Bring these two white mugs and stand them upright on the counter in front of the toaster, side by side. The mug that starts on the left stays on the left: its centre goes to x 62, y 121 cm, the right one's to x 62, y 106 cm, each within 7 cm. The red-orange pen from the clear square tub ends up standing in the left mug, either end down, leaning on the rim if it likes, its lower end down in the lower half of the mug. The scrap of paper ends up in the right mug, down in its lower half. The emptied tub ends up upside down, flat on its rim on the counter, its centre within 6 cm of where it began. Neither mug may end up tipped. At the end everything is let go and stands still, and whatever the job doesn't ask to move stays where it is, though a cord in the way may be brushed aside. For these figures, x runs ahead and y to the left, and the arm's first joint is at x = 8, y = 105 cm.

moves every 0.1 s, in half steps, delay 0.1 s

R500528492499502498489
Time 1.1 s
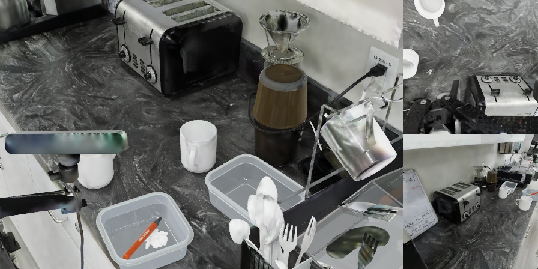C536 R437595495502596530433479571088e319535445

R499558484497504497489
R498568480496504495489
R496582474496504493484
R495586470495504491485
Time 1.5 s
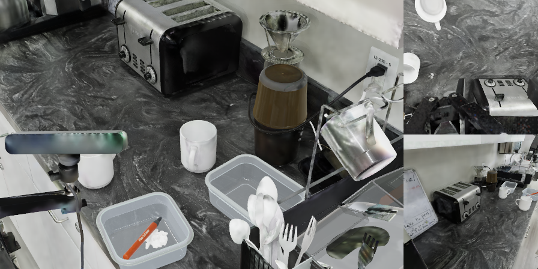C536 R437603494503596528434480573077e319535445

R492590467497504490485
R489570472497502490500
R487570473499502490486
R487570471498502488486
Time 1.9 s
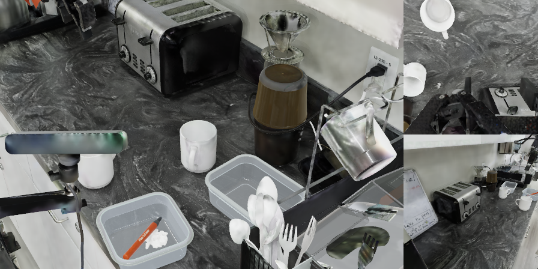C536 R438617491505596526436483575062e319535445

R486578469496504489486
R485562473496502489500
R484564474496502489488
R487566473498502488488
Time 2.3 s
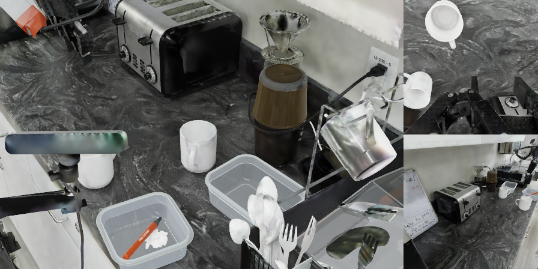C536 R437628487508597523437487577048e318535445

R489576470498504486488
R487562473498502488500
R489568472496502489493
R491572471495504489493
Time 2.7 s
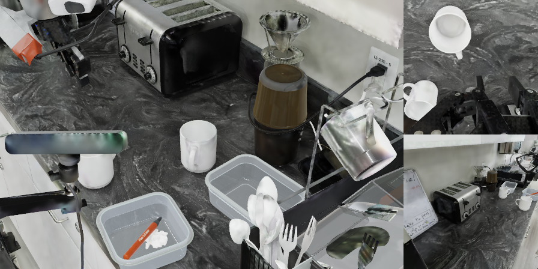C536 R436639484513597522439490578036e318535445

R495576470495504489494
R496566474495504491500
R499562475493502492500
R503552476493502492500
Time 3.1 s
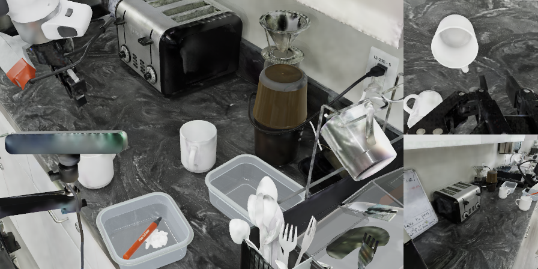C536 R435650481517596520441493580029e320535446

R504546478493502492500
R504540478496502493500
R502534480496502493500
R504524484496500495500
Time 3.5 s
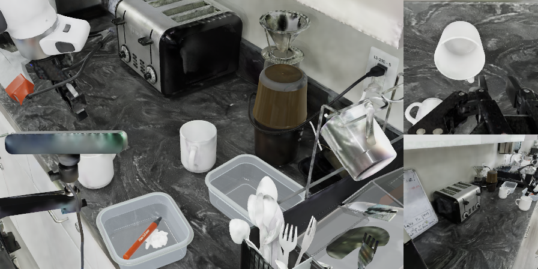C536 R435656479519596518442496582029e323535447

R502520487496500495500
R502518487496500495500
R502518487496500495500
R502520485496500495500
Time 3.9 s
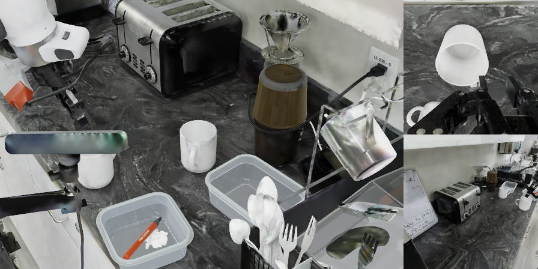C536 R435658479520596517443497582029e324534448

R502520485496500495500
R502514487
R503508489
R503504491
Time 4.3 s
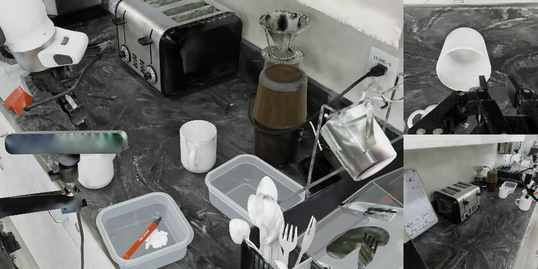C536 R435661478521596516443498582029e325534449

R503502491
R503502491
R501502491
R500502494
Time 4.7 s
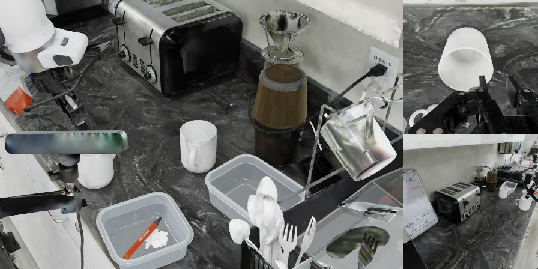C536 R435661477522596516443500582029e326534449

hold
hold
hold
hold
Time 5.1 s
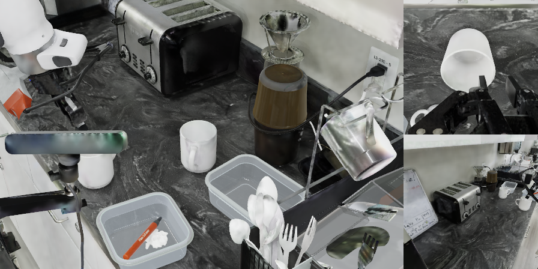C536 R435661477522596516443500582029e326534449

R503518503
R507536504
R511552507
R512564513
R512562517
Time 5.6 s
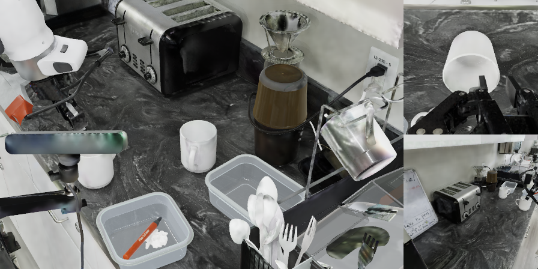C536 R436666476523596515442501582029e330534451

R512554517
R512540517
R513528515
R515514514
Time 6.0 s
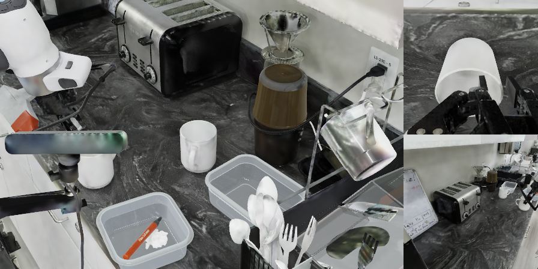C536 R436674477523596515442501581029e338534454

R512506513
R512500513
R510498514
R509496514504502501470
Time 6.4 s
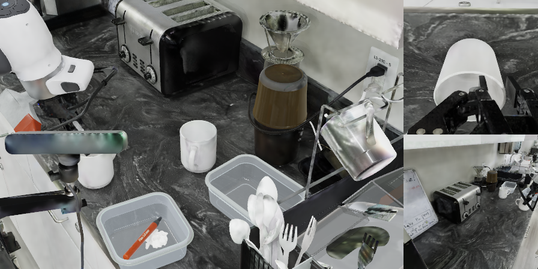C536 R437675477523596514442501581029e340534456

R508498512504502501470
R505498511502502501471
R504500507501500502486
R503500503501500502493
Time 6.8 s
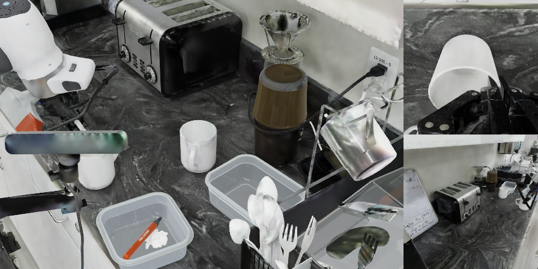C536 R438674478523596516442501582007e341534456

R501500502501502502493
R499500502501500502493
hold
hold
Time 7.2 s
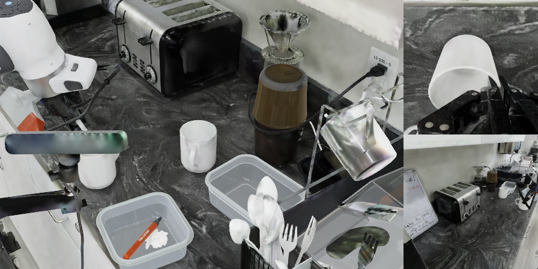C536 R438674478523596516442500582007e341534456

hold
hold
R491476505
R486450509
R480450537
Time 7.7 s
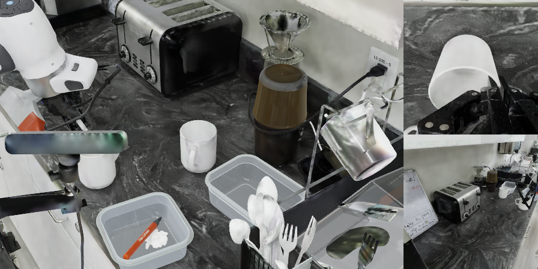C536 R438674479521597515442500581007e340534456

R478448565
R478452586505502494493
R481462567504502493493
R479468567503502495493
